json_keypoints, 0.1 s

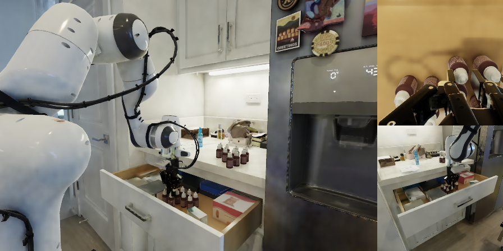R 584 13 -128, -1 0 -100, 39 92 0, 26. Camera -183 -369 278, 93 36 -12, 36 -93 0
{"arm": {"points": [584.7, 12.6, -7.9, 574.7, -8.8, -127.9, 592.7, 33.9, -128.0]}}

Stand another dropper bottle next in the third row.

{"arm": {"points": [581.8, 11.8, 47.4, 571.6, -10.0, -72.5, 589.8, 33.2, -72.7]}}
